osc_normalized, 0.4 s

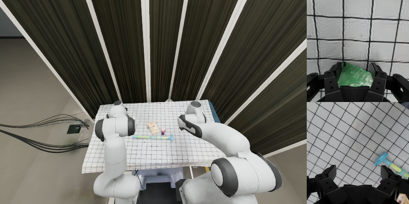R 436 -235 206, -1 0 -100, -54 84 0, 83. L 590 368 18, -1 -1 -100, 2 -100 1, 54. Camera -53 49 1141, 64 0 -77, 1 -100 0

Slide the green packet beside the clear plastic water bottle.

[0.000, 0.000, 0.000, 0.000, 0.000, 0.000, -0.94, -0.095, 0.003, 0.000, 0.000, 0.000, 0.000, -0.27]
